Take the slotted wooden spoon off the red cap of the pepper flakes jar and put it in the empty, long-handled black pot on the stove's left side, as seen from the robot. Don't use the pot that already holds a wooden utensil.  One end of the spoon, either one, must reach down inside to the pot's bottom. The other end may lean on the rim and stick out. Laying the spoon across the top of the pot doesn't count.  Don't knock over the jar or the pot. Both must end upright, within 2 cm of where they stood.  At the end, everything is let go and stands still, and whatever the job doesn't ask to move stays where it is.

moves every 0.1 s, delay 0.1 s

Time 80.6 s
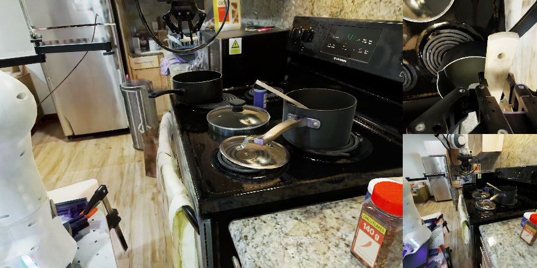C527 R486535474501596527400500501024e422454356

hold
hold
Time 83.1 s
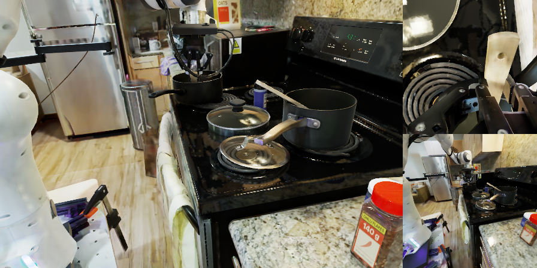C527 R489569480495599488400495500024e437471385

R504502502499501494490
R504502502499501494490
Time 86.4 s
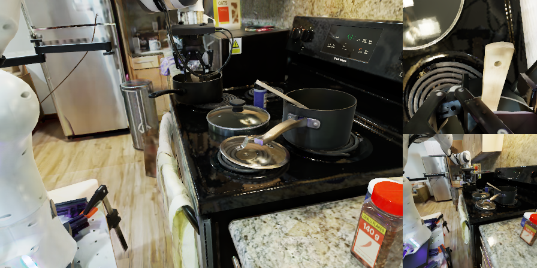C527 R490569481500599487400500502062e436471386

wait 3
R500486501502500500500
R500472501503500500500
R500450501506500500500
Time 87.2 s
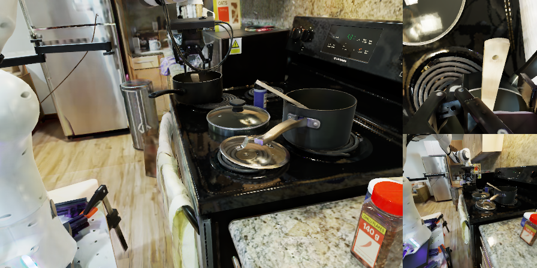C527 R490562482502600492400502502062e435469383

R497420495508500502500
R496443495505499502500
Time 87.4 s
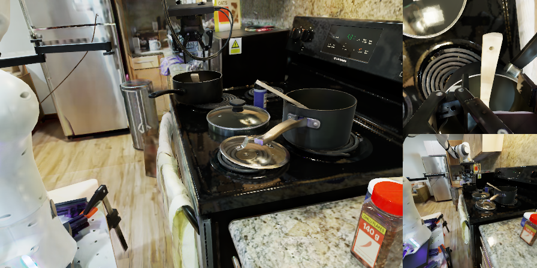C527 R491550482502600497400502503062e433466379

R496468496502499503500
R497491497499499503500
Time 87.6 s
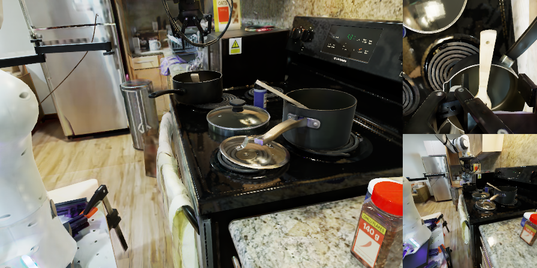C527 R491540482503600502400503503062e431463375

R497503499497499503500
R498506499497499503500
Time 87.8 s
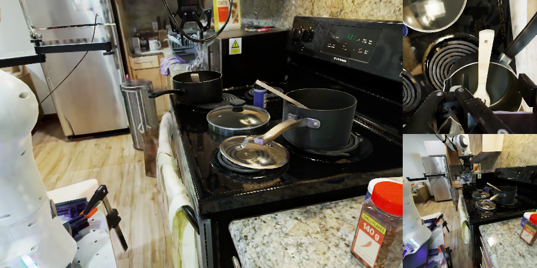C527 R490538481503600502400503503062e431462374

R498505500497499503500
R499503502498499502500
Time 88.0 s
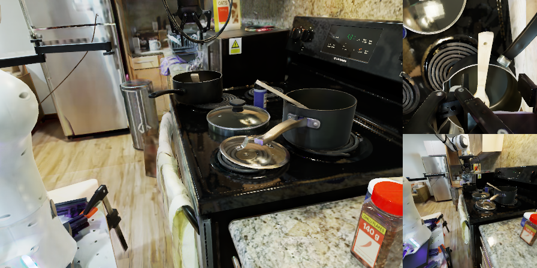C527 R490539481502600501400502503062e431462375

R500500503
R501498504
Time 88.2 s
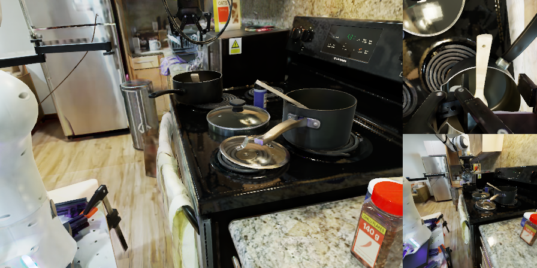C527 R490540480501600500400501502062e431463375

R501497503
R501498502
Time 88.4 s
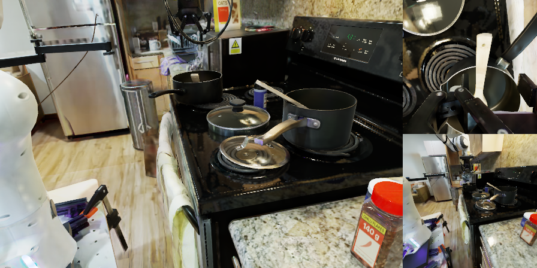C527 R490540481500600500400500502062e432463376

hold
hold
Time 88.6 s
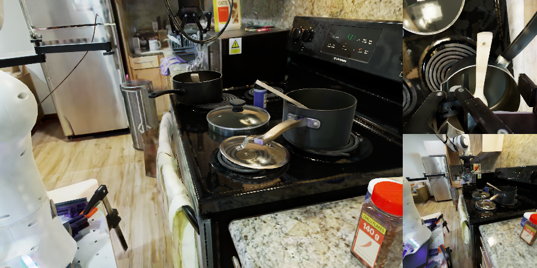C527 R490539481500600500400500502062e432463376

hold
hold
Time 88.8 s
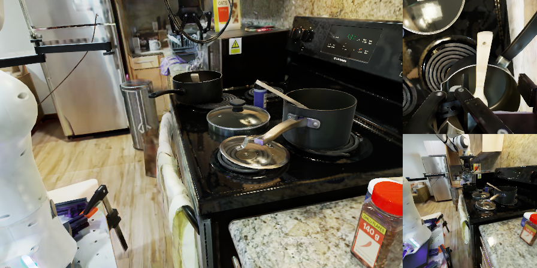C527 R490539481500600500400500502062e432464376

hold
hold
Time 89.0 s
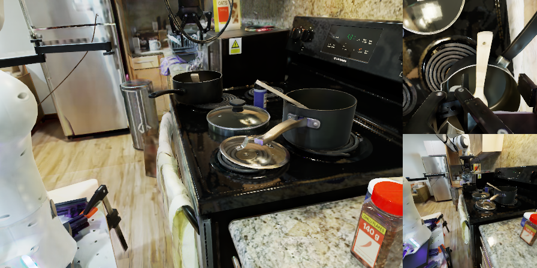C527 R490539481500600500400500502062e432464376

hold
hold
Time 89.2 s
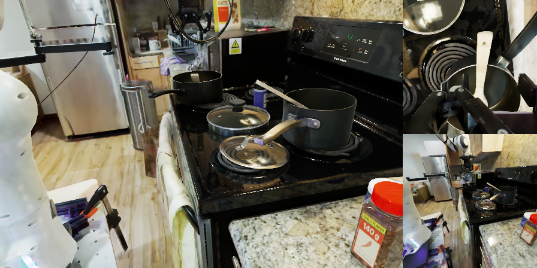C527 R490539481500600500400500502062e432464376

hold
hold
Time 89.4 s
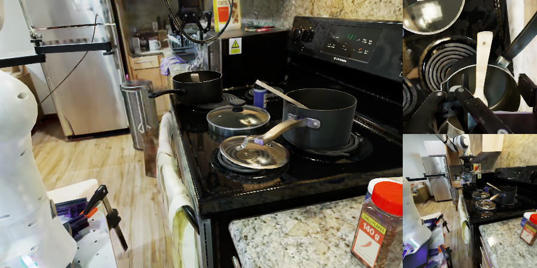C527 R490539481500600500400500502062e432464376

hold
hold
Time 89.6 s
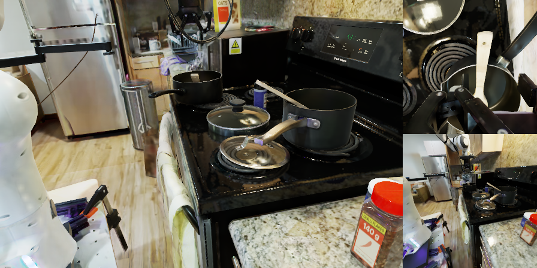C527 R490539481500600500400500502062e432464376

hold
hold
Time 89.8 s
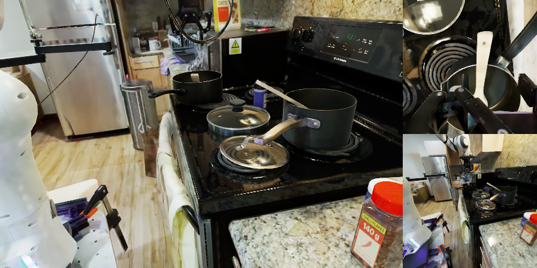C527 R490539481500600500400500502062e432464376

done
